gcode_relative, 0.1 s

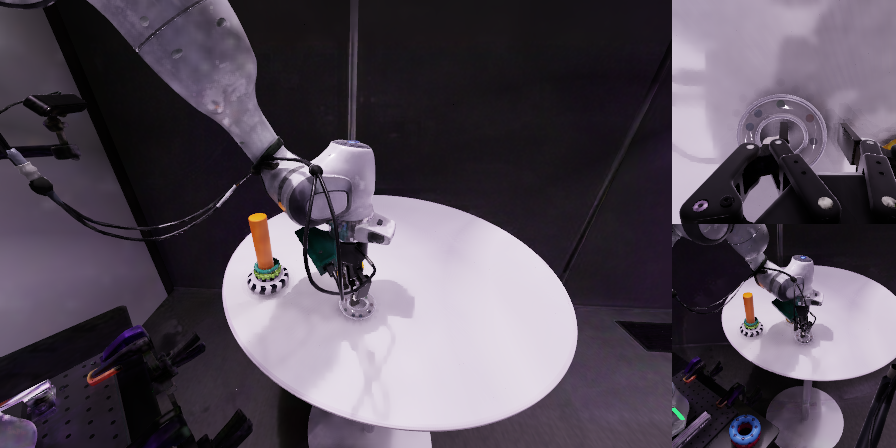R 587 -113 18, 0 -1 -100, 34 94 -1, 46. Camera 254 -418 454, 60 63 -48, 72 -69 -1

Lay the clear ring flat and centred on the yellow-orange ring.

G91 G1 X0.0 Y0.0 Z0.0 A0.0 B0.0 C0.0 S46.4
